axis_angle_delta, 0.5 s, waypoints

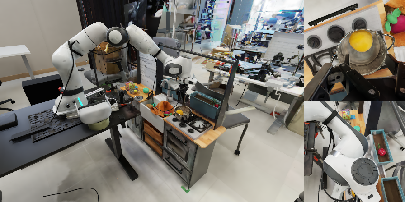R 635 -380 274, -1 -2 -100, 28 96 -2, 69. Camera -124 -1055 890, 50 69 -52, 81 -59 0

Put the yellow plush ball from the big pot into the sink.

position: 0.2 -0.5 -9.9; rotation: 0.61 -0.06 0.79 1.6; gripper: 7.0
